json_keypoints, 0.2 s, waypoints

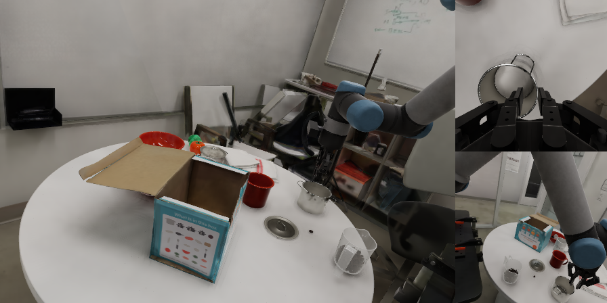R 570 -380 102, 0 0 -100, 53 -85 0, 22. Camera 237 520 506, 57 -71 -40, -70 -68 22
{"arm": {"points": [570.1, -379.8, 222.4, 559.4, -362.2, 102.3, 581.4, -397.5, 102.4]}}

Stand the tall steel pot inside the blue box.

{"arm": {"points": [571.6, -392.9, 206.0, 560.4, -374.8, 86.1, 582.5, -410.1, 85.9]}}
